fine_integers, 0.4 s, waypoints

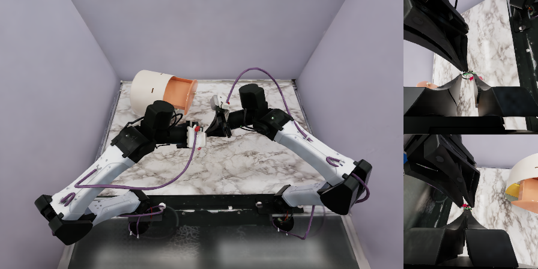R 208 20 298, -11 95 -28, 99 10 -2, 2. L 195 46 293, 19 -87 -45, -90 3 -44, 29. Camera -113 44 852, 49 -1 -87, -1 -100 0
20752,2046,29767,-13348,-14608,-9777,214,19512,4559,29297,14085,-19026,13285,2946

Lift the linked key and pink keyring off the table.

20863,2084,29869,-13273,-14657,-9727,0,19532,4541,29332,14081,-19025,13280,1530
